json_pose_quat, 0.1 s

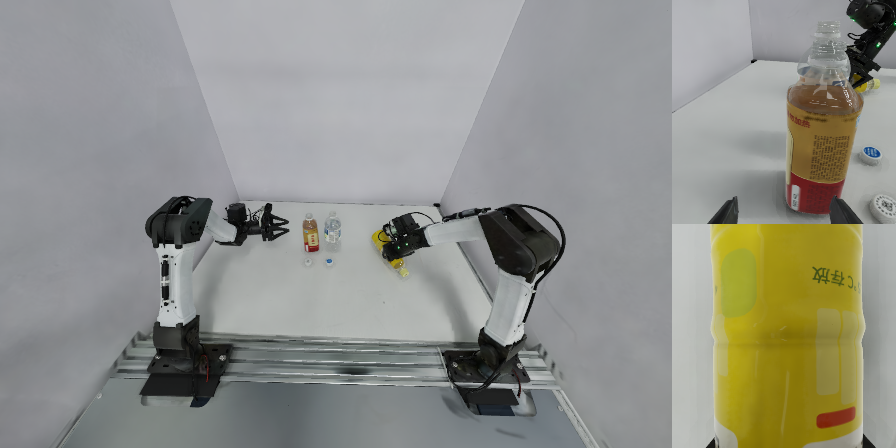R 390 -212 27, 45 18 -87, 37 -93 0, 53. L 451 224 113, 24 -97 -9, -97 -24 -1, 53. Camera -174 13 676, 75 0 -66, 2 -100 1
{"right": {"position": [0.390, -0.212, 0.027], "rotation": [0.048, -0.950, -0.182, -0.247], "gripper": 0.053}, "left": {"position": [0.451, 0.224, 0.113], "rotation": [0.416, 0.578, -0.458, 0.533], "gripper": 0.053}}

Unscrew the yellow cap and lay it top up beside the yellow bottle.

{"right": {"position": [0.389, -0.212, 0.054], "rotation": [0.054, -0.956, -0.170, -0.233], "gripper": 0.013}, "left": {"position": [0.422, 0.203, 0.156], "rotation": [0.353, 0.546, -0.513, 0.560], "gripper": 0.052}}
